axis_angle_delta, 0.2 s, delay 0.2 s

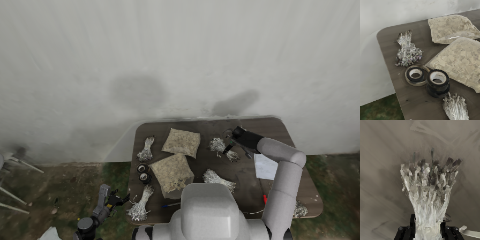R 541 -216 58, 16 16 -97, -76 65 -2, 32. L 263 420 125, 75 -31 -58, -38 -92 0, 70. Camera -91 80 1185, 63 0 -78, -3 -100 -3

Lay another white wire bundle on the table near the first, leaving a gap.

right position: -2.5 -3.1 -1.0; rotation: -0.60 0.61 0.51 8.8; gripper: 0.0
